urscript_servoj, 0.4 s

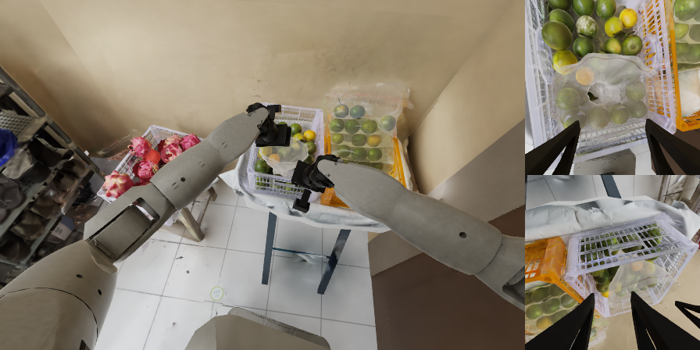R joints -54 -28 83 96 59 13 62, 565 67 235, 39 21 -90, -1 97 22, 41. L joints 29 32 -34 -84 97 51 -47, 690 184 239, 42 -24 -88, 4 -96 28, 71. Torso joints -208. Base. Head 17 57. Camera 137 77 888, 52 16 -84, 29 -96 0
servoj([-0.9356, -0.4894, 1.4425, 1.6683, 1.0217, 0.2284, 1.0863]) # right
rq_move(140) # right
servoj([0.5046, 0.5533, -0.5990, -1.4700, 1.6917, 0.8967, -0.8232]) # left
rq_move(54) # left
set_torso([-0.208])
set_base([0.000, 0.000, 0.0000])
set_head([0.3036, 0.9970])

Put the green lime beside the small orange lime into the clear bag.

rq_move(52) # left
set_base([0.020, 0.004, -0.0049])
